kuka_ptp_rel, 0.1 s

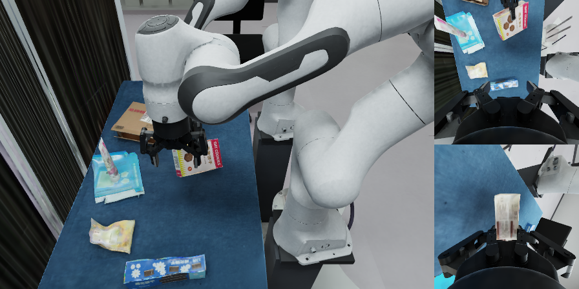R joints 15 -3 6 -157 69 134 68, 308 -12 115, -17 65 -74, -42 64 65, 39. L joints -1 -41 -1 -154 -1 113 46, 330 240 309, 0 0 -100, -100 4 0, 85. Camera 236 740 847, 0 -72 -69, -100 0 0

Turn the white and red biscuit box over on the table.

R: PTP_REL {A1 -0.09, A2 2.49, A3 -0.45, A4 0.76, A5 4.16, A6 -1.59, A7 -1.95}
R: GRIP(0.0)
